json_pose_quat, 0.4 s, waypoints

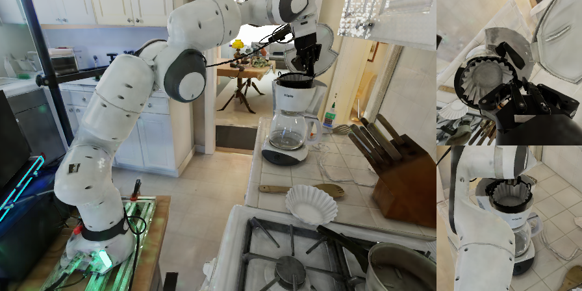R 688 389 337, 36 20 -91, 78 48 41, 24. Camera 330 -486 492, 1 88 -48, 100 -1 1
{"arm": {"position": [0.688, 0.389, 0.337], "rotation": [0.109, 0.480, 0.852, 0.177], "gripper": 0.024}}

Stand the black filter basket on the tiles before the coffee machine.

{"arm": {"position": [0.686, 0.386, 0.350], "rotation": [0.109, 0.479, 0.850, 0.189], "gripper": 0.000}}
